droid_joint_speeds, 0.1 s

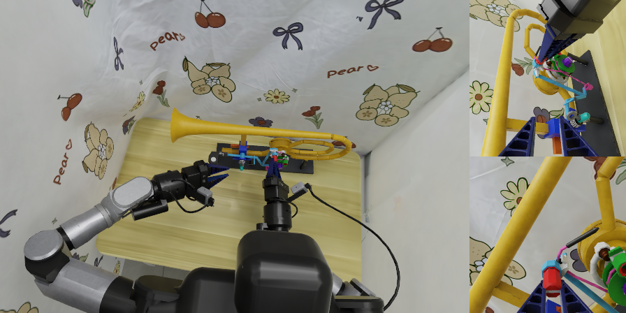R joints -18 -21 49 -109 67 53 49, 484 -59 252, 100 2 2, 3 -54 -84, 14. L joints -32 82 -43 -117 -23 -18 60, 410 99 302, 40 -86 -31, -57 3 -82, 24. Camera 20 56 1292, 41 2 -91, 7 -100 1

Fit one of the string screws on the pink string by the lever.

[0.21, 0.17, -0.27, 0.10, 0.26, -0.40, 2.01, 1.00, 0.00, 0.00, 0.00, 0.00, 0.00, 0.00, 0.00, 0.77]
